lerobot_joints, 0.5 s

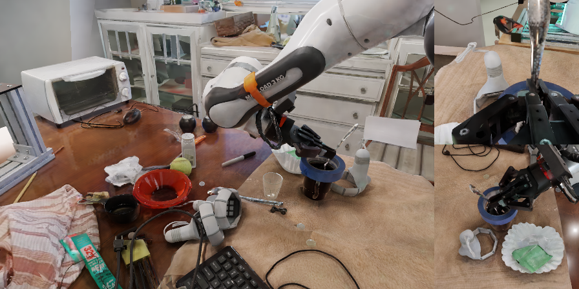R joints 2 55 -8 -68 -17 59 -21, 468 -126 141, -89 -25 -37, -27 96 -2, 7. Camera 385 523 511, 47 -73 -50, -85 -53 -1
{"j1.pos": 1.8, "j2.pos": 55.5, "j3.pos": -8.1, "j4.pos": -68.5, "j5.pos": -17.2, "j6.pos": 59.3, "j7.pos": -20.8, "grip.pos": 8}

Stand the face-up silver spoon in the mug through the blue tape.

{"j1.pos": 1.0, "j2.pos": 57.3, "j3.pos": -7.8, "j4.pos": -66.8, "j5.pos": -15.4, "j6.pos": 59.2, "j7.pos": -20.4, "grip.pos": 0}
